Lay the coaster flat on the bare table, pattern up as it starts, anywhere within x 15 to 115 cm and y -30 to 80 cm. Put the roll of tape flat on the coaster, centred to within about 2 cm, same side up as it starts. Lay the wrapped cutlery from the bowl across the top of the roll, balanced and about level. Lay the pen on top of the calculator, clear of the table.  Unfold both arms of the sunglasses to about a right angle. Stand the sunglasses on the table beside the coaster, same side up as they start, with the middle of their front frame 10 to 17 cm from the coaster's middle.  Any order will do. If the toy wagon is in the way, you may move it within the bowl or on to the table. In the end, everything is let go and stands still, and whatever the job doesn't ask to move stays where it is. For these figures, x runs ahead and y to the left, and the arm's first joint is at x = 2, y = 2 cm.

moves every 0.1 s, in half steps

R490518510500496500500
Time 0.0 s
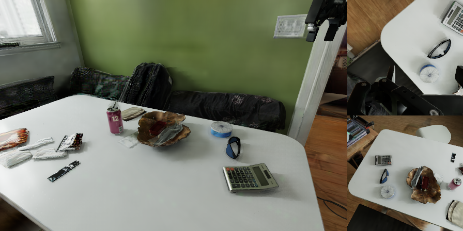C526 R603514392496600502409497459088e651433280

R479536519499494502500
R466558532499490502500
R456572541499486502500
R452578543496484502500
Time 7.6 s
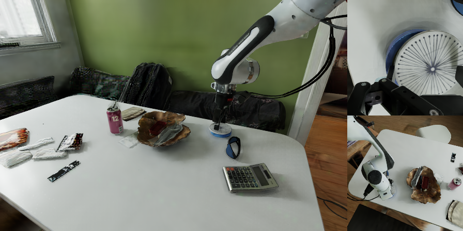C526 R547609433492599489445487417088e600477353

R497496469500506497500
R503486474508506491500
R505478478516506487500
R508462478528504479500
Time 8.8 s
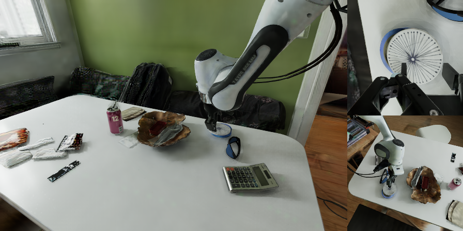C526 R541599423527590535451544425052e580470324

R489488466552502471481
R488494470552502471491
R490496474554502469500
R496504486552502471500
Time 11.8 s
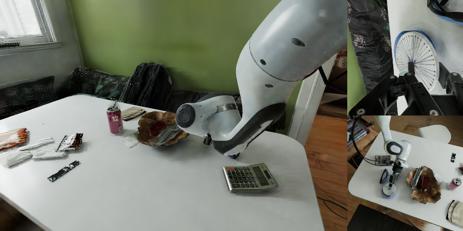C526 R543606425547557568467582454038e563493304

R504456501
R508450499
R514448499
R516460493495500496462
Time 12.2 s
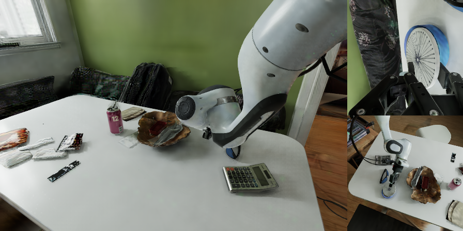C526 R542600427546556569466583455036e564490305

R516474487494500495462
R515486484494498495465
R513492485494498495475
R513494485494498495484
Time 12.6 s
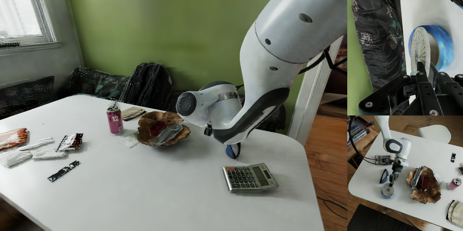C526 R543598428546556569466583455011e565488305

R511496483494500495490
R508500484494500495490
R506502487495500496491
R503502490
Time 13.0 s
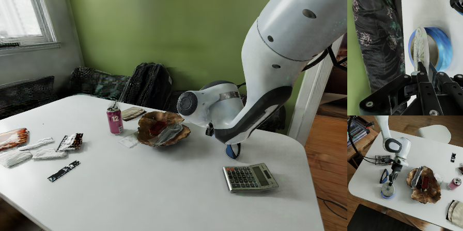C526 R544597426546557568468582453009e565487304

R502500494
R503498497
hold
hold
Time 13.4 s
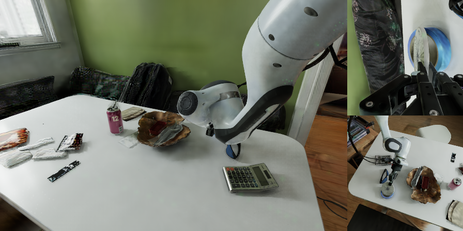C526 R544597426547557568468582453009e565486304

hold
hold
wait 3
R499478502
R499456502
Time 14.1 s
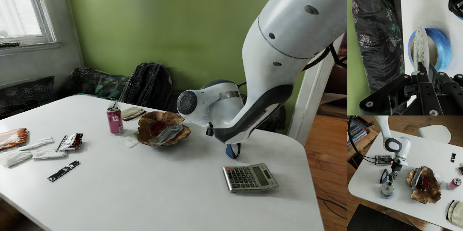C526 R544597425547557567468582453009e565486304

R494418495
R492386488
R479402462
R469432436
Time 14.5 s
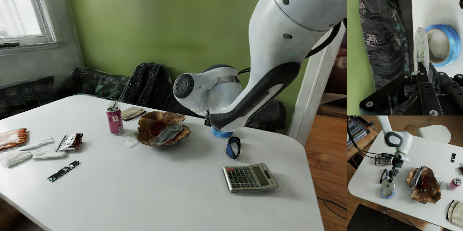C526 R542585424547558566467582453009e568479302

R462464423
R459488417504496498491
R458500419504496498491
R457506423506498502491
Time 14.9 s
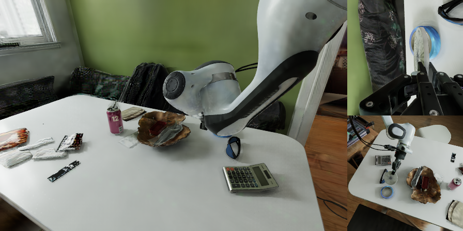C526 R534582410547558566469581450009e570474295

R456506425506500502491
R456504425507500504491
R451502427507500504491
R449500427506502505491
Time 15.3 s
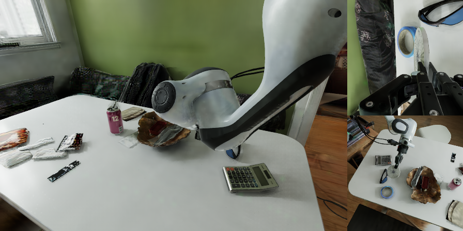C526 R528584397546558567471581450009e570474289

R446502427506502505491
R446502430506502505491
R453522446509502505491
R465542461509502505491
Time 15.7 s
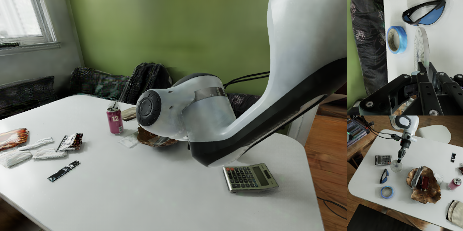C526 R522585386546559566471581449009e570474286

R482566493509502505491
R496578520510502503491
R499570536512502502491
R496570543512500505491
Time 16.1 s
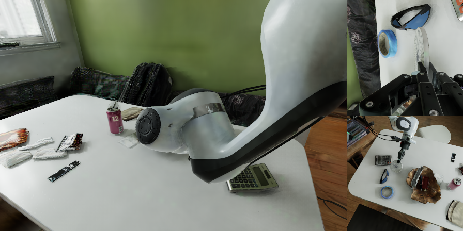C526 R523594382547559566471581449009e568478286

R491564542511500506491
R486552535509500508491
R484538529509500508491
R481526523509498508491
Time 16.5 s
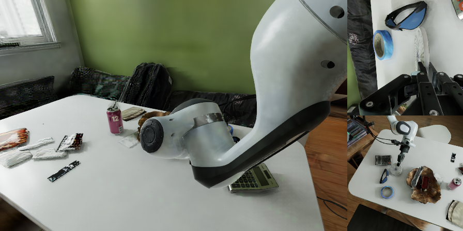C526 R524600385547558566471581449009e566483287

R480528518508498506517
R479532514508498506517
R480538515508500506517
R482538516508500506508
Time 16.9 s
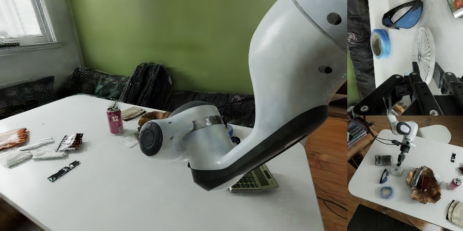C526 R523601384547559566471581449026e565484287

R483538517509500505500
R483538517509500505500
R483538517509500505500
R485538516509500505500
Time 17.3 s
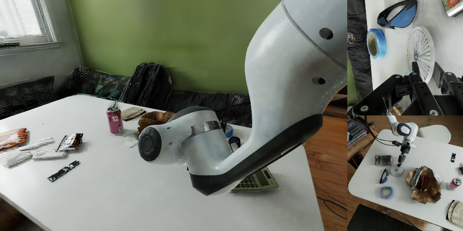C526 R522604384547559566471581449026e565486287

R486532517509500505500
R486526517509500508500
R488522518508500506500
R488518518508500506500
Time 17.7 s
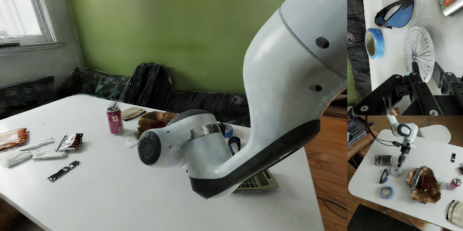C526 R522605383547558566471581449026e564488287

R488518518508500506500
R488518518508500506500
R489518517506500505500
R493514515506498502500
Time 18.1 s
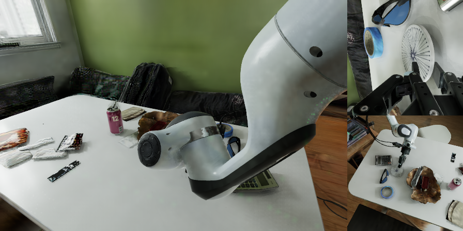C526 R521607385546558567469581451026e564489288

R495508509
R496500505
R497494503
R499490502
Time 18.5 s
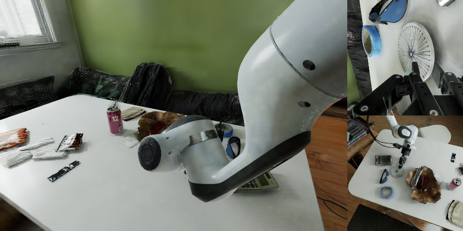C526 R520609386545558568468582452026e563491288

R502490501
R503494500
R503494497
R503496497
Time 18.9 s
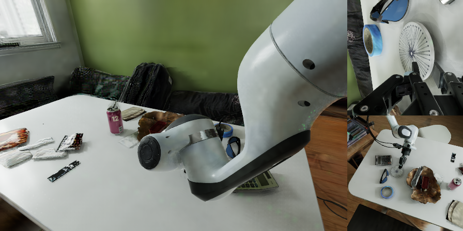C526 R520608386545557568468582452026e563491288

R503496497
R504496498
R507498498
R507498498
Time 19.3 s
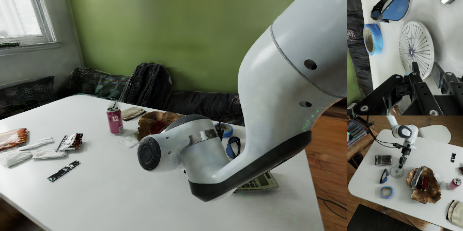C526 R520608386545557569469582452026e563491287

R504498498
R503498497
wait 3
R490496481
R479496465
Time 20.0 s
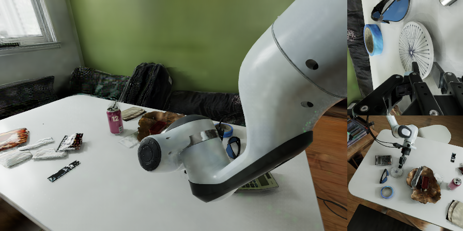C526 R520608385545557569469582452026e563491287

R475470458
R474444456
R493432484491508508500
R511428512483510514500
